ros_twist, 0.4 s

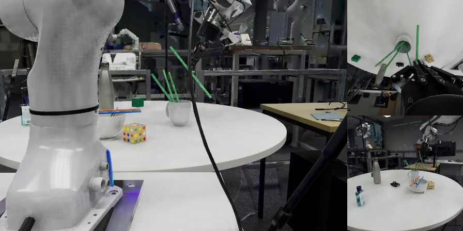R 599 -254 235, -3 45 -89, -100 -5 0, 8. Camera -490 -190 262, 98 0 -19, 0 -100 0

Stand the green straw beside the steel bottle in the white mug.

twist: {linear: {x: 0.079, y: 0.127, z: 0.026}, angular: {x: 0.35, y: 0.00, z: -0.10}}
gripper: {position: 0.008}
